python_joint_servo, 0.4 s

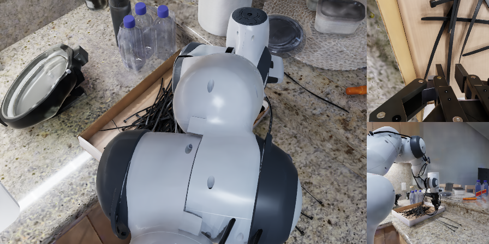R joints 21 41 -6 -89 1 134 36, 696 182 29, 7 -4 -100, 34 94 -1, 22. Camera 98 12 861, 49 28 -82, 50 -86 0
arm.servo_j([0.361, 0.721, -0.108, -1.553, 0.018, 2.331, 0.636])
arm.gripper.move(0.022)

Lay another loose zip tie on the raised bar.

arm.servo_j([0.364, 0.758, -0.112, -1.543, 0.010, 2.387, 0.638])
arm.gripper.move(0.021)
